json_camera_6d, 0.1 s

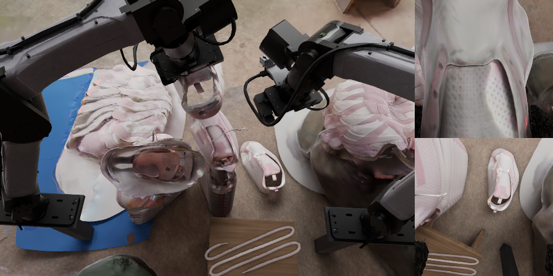R 172 -63 718, -8 35 94, 91 -36 21, 93. L -32 -153 645, 11 5 99, 92 -37 -9, 82. Camera 1085, 0 -46 -89
{"right": {"position": [0.172, -0.063, 0.718], "rotation": [-0.411, -0.866, 0.285, 0.908, -0.362, 0.209], "gripper": 0.093}, "left": {"position": [-0.032, -0.153, 0.645], "rotation": [-0.367, -0.926, 0.086, 0.924, -0.374, -0.085], "gripper": 0.082}}

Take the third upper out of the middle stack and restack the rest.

{"right": {"position": [0.206, -0.074, 0.677], "rotation": [-0.394, -0.886, 0.243, 0.916, -0.359, 0.176], "gripper": 0.094}, "left": {"position": [-0.009, -0.127, 0.644], "rotation": [-0.392, -0.914, 0.107, 0.913, -0.401, -0.080], "gripper": 0.077}}
